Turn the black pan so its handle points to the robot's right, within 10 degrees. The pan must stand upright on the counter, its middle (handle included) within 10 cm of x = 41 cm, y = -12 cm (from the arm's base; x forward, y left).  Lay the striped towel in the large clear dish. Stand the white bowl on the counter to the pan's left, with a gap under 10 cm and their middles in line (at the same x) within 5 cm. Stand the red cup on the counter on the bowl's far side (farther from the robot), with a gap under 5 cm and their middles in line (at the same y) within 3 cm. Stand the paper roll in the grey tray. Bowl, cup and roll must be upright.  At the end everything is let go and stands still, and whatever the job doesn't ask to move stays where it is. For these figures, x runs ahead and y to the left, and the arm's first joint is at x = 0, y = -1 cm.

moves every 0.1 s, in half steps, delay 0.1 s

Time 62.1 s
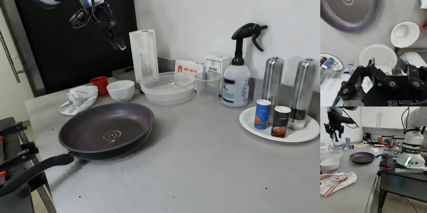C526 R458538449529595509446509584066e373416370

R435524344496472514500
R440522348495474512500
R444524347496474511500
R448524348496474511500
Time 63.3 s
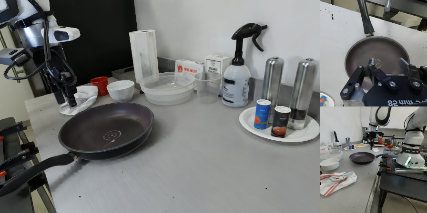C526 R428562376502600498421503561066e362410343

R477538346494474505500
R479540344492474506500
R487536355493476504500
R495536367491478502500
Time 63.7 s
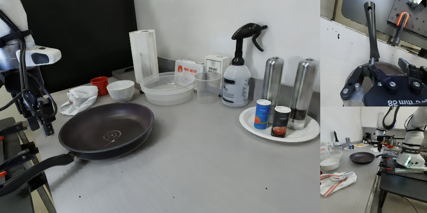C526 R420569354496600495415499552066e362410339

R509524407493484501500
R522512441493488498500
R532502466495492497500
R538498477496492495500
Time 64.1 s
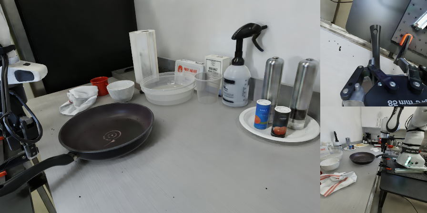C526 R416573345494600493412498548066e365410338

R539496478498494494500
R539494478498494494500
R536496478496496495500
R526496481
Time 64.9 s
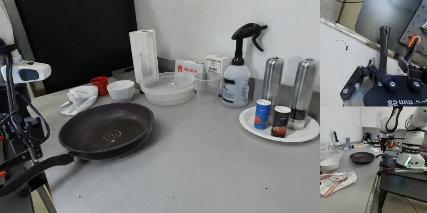C526 R421572342497600492411501546066e367411339

R498500504
hold
hold
hold
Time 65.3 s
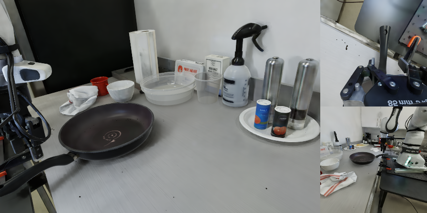C526 R421572342497600491411501545066e368411340

R501520502502502499500
R505542503504500499500
R503558503
R497568500
R495570497
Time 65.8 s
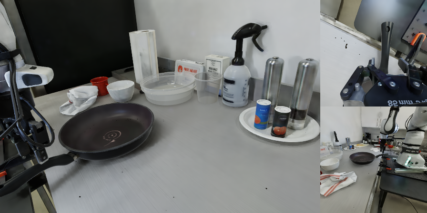C526 R422577343498600495411501546066e376413344

R496570493
R500550490
R501532489
R504514492
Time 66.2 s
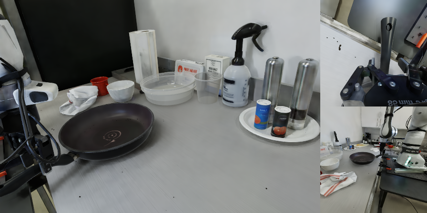C526 R421585343497600494411500545066e387417349

R505504493
R505500496499502498460
R503498497499502498460
R502498499499502498460
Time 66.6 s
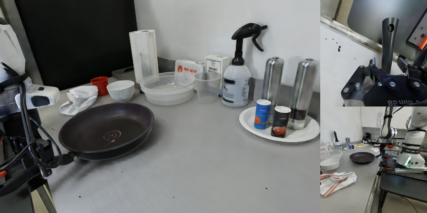C526 R422586342497600493411500546052e389418350

R500500500500500500460
R498500501500500500460
R498500501500500500468
R498500501500500500475
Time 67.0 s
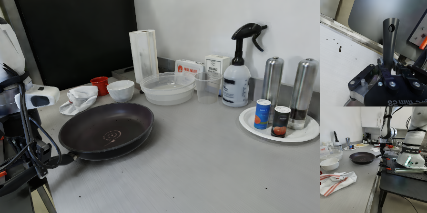C526 R422586342497600493411501546026e389418350

R498500501500500500475
R498500501500500500475
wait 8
R503498495
R508496488
R518496480500494500490
R528494472500490500490
R541494464500482500490
R547494459500478500490
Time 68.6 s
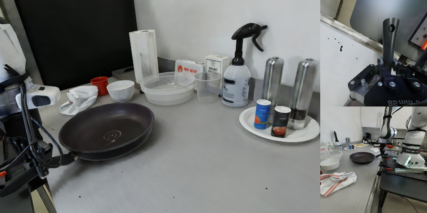C526 R424586341498600493410501543026e390419349

R551496455500472503490
R553496457500470503490
R558496460499466506490
R559498465499462506490
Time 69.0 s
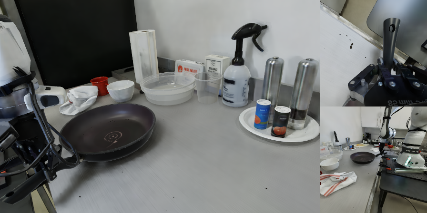C526 R432586336501600493405503531026e392420347

R563498469499458506490
R565498475499456506490
R567498481499452506490
R570498484498452507490
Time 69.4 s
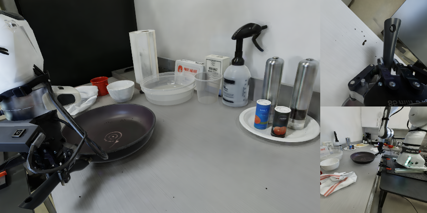C526 R443585334503600493401503511026e395422344

R572498490498450507490
R575498493498450507490
R575498500497450505490
R578498504497450505490
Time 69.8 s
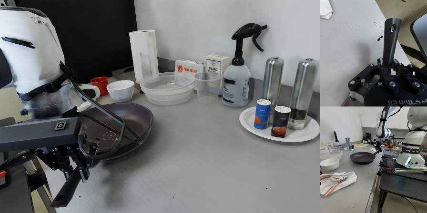C526 R452585335504600494400503491026e398424342

R577498509497450505490
R580498512497450505490
R578498513497452505490
R574498514497452505490
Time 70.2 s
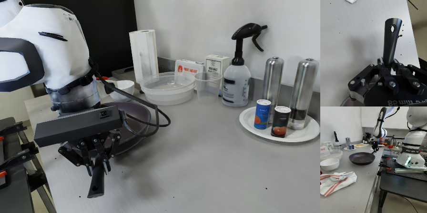C526 R464586340506600495405504469026e401426342

R568498514495454507490
R563498513495456507490
R556496511495458507490
R550496508494460505490
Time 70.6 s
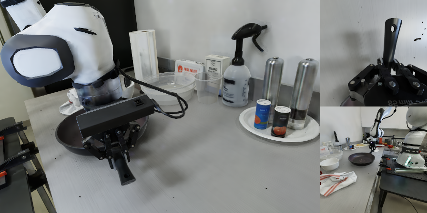C526 R474586346507600496413504451026e405429342

R542496504494464505490
R536498499494466505490
R524500491494470505490
R513502481495472507490
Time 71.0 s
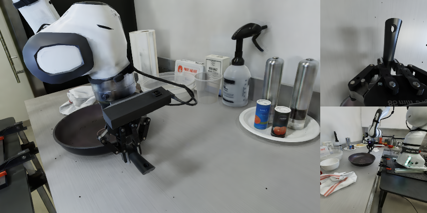C526 R479586351508600497421504439026e407431342

R505502475495480507490
R499502470495486507490
R496502467495490507533
R496502467495492507533
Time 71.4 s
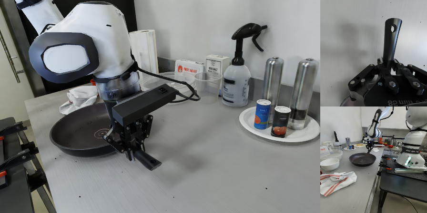C526 R481586352508600498425505434025e408432341

R495502468494492508533
R501500473495498504523
R504498486497500503514
R506498498
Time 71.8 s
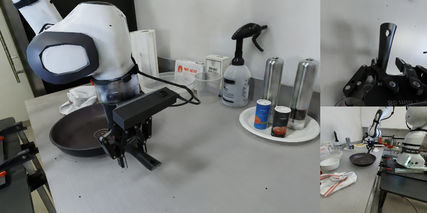C526 R480586347505600495427500431058e408432340

R504498505
R502500506
R501500504
hold
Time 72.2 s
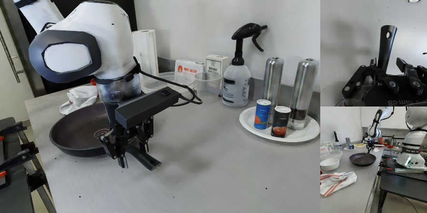C526 R480586348505600495428500431058e408432339

hold
hold
hold
hold
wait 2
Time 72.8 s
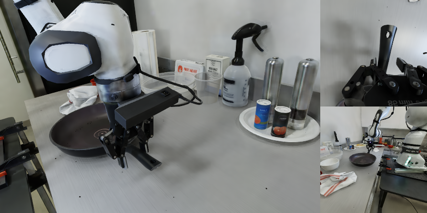C526 R480586348505600495427500432058e407432340

hold
R498464501
R500428500
R483392527500504500516
R468364552501510502516
R438392595504520505513
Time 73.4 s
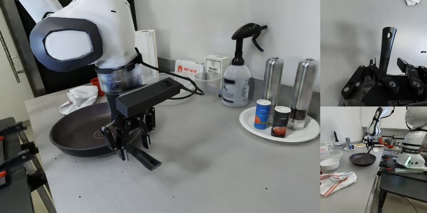C526 R482577351505600495426500433071e403428341

R409430626505530506500
R392468646505536509500
R388492654505538509500
R392498653506540511500
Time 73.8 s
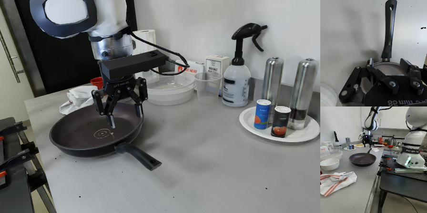C526 R471569372501600496417499445074e395422348

R399498648505542509500
R403496644505542509500
R406494641505542509500
R408494643506542508500
